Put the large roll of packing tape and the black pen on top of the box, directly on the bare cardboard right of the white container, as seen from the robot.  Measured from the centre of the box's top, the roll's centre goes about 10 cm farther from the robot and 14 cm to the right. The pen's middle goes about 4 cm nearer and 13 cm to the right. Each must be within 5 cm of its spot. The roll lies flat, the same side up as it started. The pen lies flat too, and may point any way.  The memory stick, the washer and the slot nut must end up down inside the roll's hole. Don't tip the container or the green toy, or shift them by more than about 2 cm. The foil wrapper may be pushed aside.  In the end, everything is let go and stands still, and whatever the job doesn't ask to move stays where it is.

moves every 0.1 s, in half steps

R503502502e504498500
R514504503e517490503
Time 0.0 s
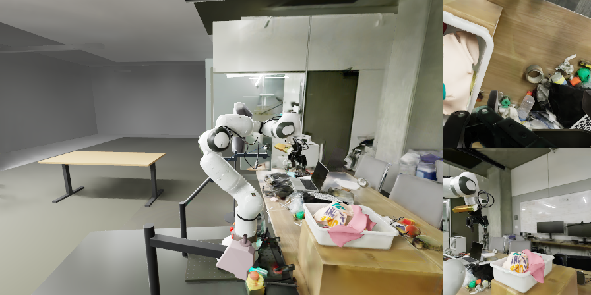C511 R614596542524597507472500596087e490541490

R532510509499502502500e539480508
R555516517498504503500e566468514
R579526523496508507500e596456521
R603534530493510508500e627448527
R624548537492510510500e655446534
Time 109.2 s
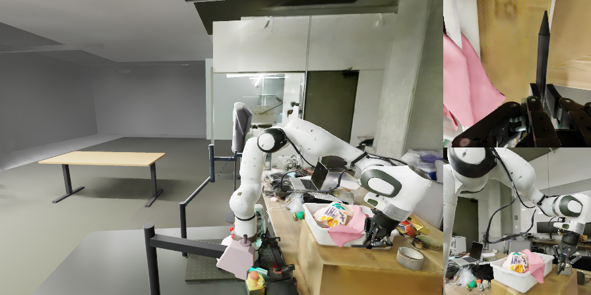C511 R643636429481595526495525403010e559537475

R554490498501506503490
R553504500500506504490
R552516501500506504490
R560526504500506504490
R545518498499506502490
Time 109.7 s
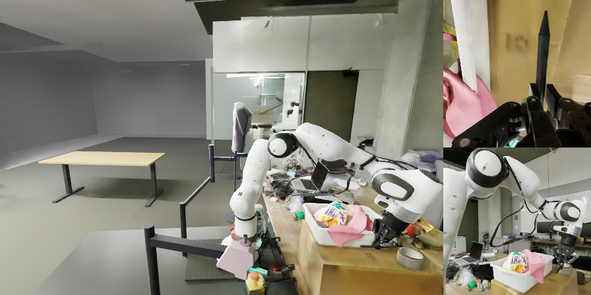C511 R656641434480594527496526404010e568542473

R533532498499508502490
R524544498497508501490
R518550496497508498490
R515542494497508498490
R501536494497508498490
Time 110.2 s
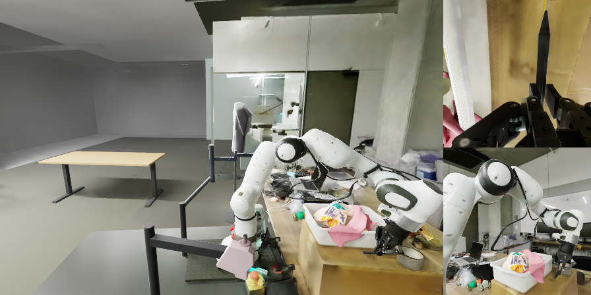C511 R661651438479594527496527404010e575546472

R491528491497508498490e502498513
R485520489497508498490e497494514
R482514488497506498490
R481510485495506497490
R481502480496504495490
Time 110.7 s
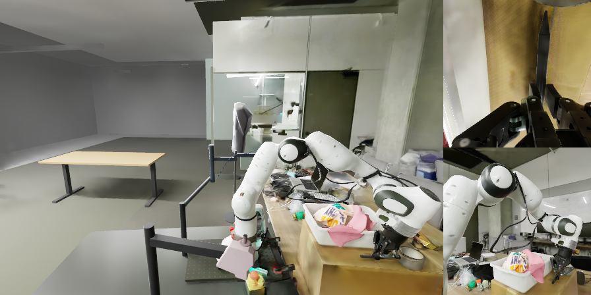C511 R662658440478594527494527404010e577547473

R479500479497506496490
R479500479497504496490
R481498480497504496490
R484498480497504496490
R484500480497504496490
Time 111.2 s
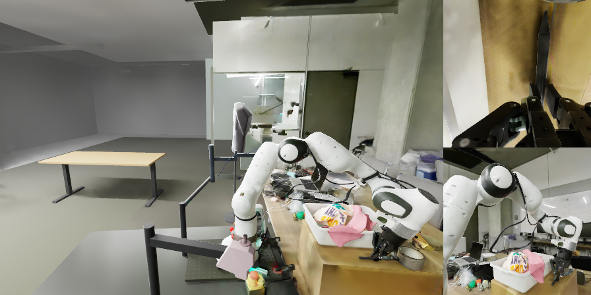C511 R661659440478594528494527404010e577547473

R484500480497504496490
R484502480496504495490e492492514
R484502480495502497514e494492515
R484502480495502497508
R484502480497502498508
R483498477
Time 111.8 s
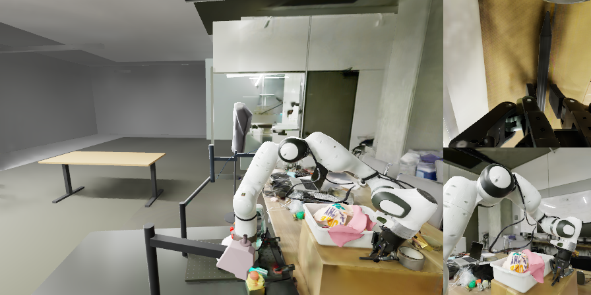C511 R661660441479594527493526404017e578547475

R483498477
R483498477
R483498481
R485498485
R487498490
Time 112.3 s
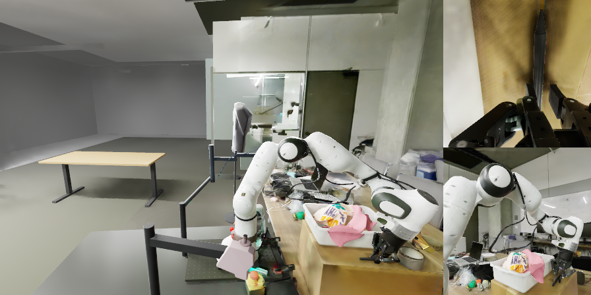C511 R660660439480594527493526404017e577547474

R489498491
R488498493
R488498493
R490498494
R492498498
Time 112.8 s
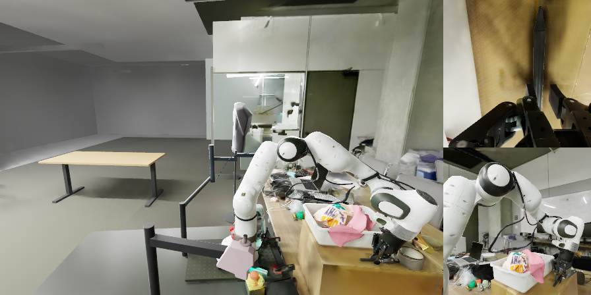C511 R659660438480594527492526404017e577547474

R496498500
R497498501
hold
hold
hold
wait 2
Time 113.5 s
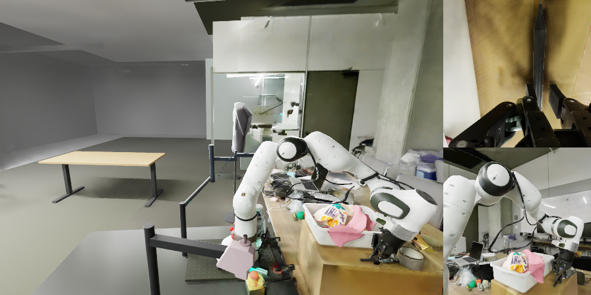C511 R659660438480594527493526404017e576546475

hold
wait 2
R503468499
R505438496
R508390493
R516352488
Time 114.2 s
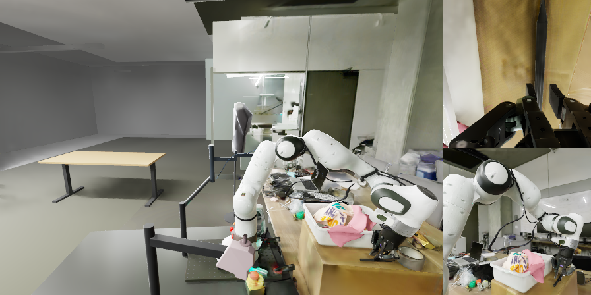C511 R658653437479594526494525403017e574545475

R507334492498490495500
R494334499499476490500
R471356516498464487500
R457376528501456487500
R443398541502452485500
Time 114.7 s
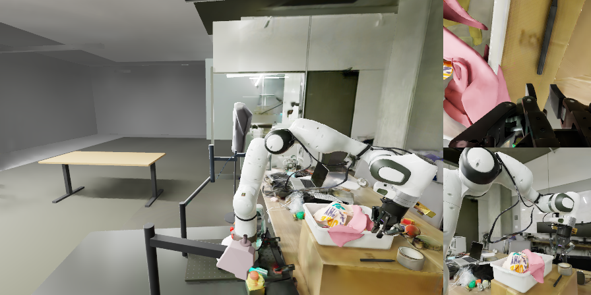C511 R655627437481596521512523404017e563538479

R433416550502450485500
R426430555503448486500
R420440556504448484500
R419450555504448484512
R419456555504448484512
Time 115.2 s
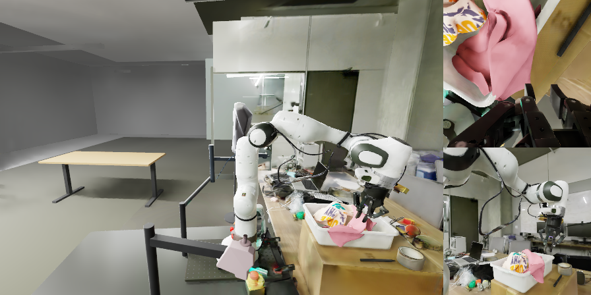C511 R642616445483597516544522413024e546532484

R420466556505450482510
R422472557507450483500
R425480557508450482500
R429488554508450482500
R431494553508450482500
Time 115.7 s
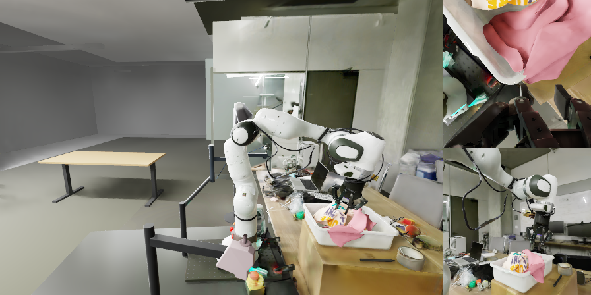C511 R627613455485597517571522433030e527530489

R434500553508450482500
R439506553509450480500
R440512551509450480500
R442518550511450481500
R443520548512450482500
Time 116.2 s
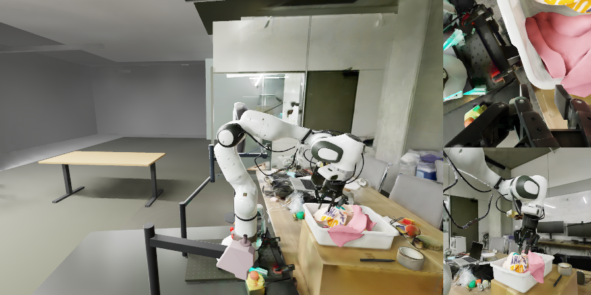C511 R613616465487597519590520461030e512532492

R446524548512450482500
R449526547514452483500
R451528546513452484500
R453530547515452485500
R455534548515452485500
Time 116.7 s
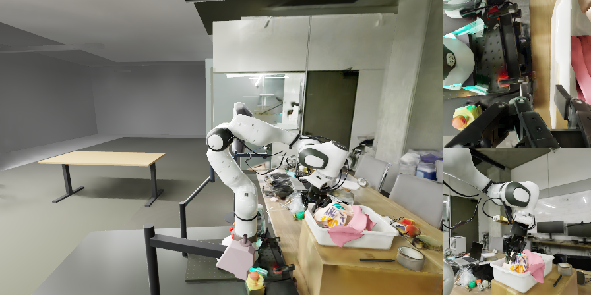C511 R601624475485596524598518493030e500536492

R455538548515452485500
R457542549516452488500
R457544549516452488500
R459546548517452491500
R460548547517454491500
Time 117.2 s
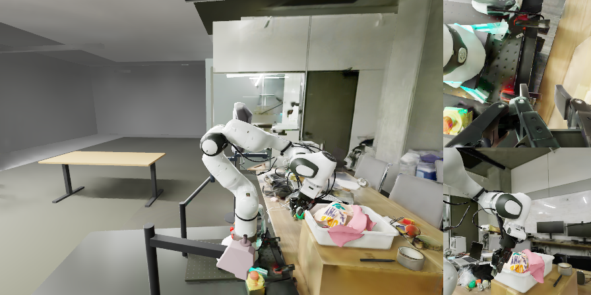C511 R590635485478593528596514526030e493539489

R477532533511468492500
R480534532511470492500
R482538533513468493500
R483536530510472494500
R483544534511472497500
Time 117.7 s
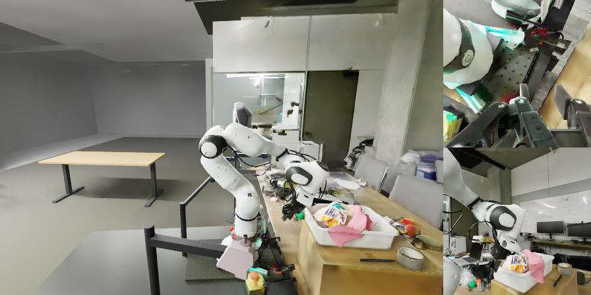C511 R582645492472591530587511547030e491541485

R484550537511470497500
R486554538511470497500
R490562538508478498500
R494566540507486499500
R495570541505492498500
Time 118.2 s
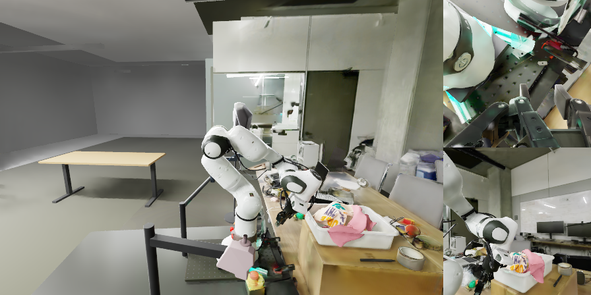C511 R576658500467590528578509562030e494540482

R505550532505496498500
R508552534505500498500
R514558537505504498500
R513570542504504500500
R509558533505504503500
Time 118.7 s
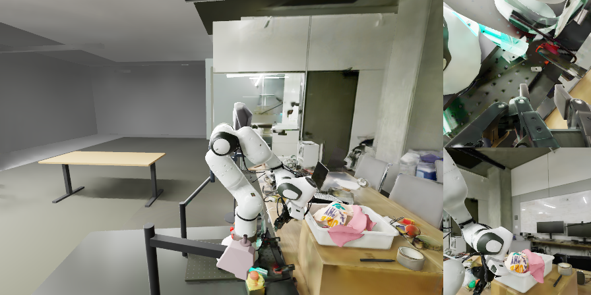C511 R576668506469591529577506564030e502536483

R492574530502504505500
R485580523502504505500e624470656
R482582520500504504500e616486674
R483580518e603500660
R487570520503504502500e589506628
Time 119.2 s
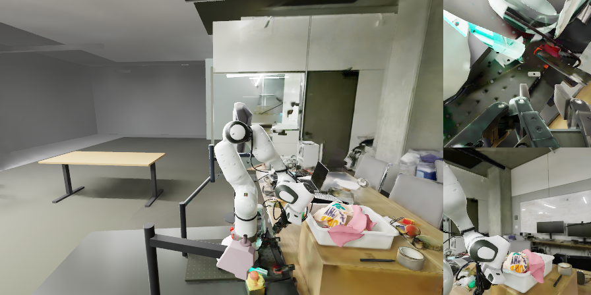C511 R575678510468591528577508564030e516532502

R487562520503504502500e581508598
R487554520505504503500e572508568
R489542519506504501500
R495530518506504501500
R499524518507506499500
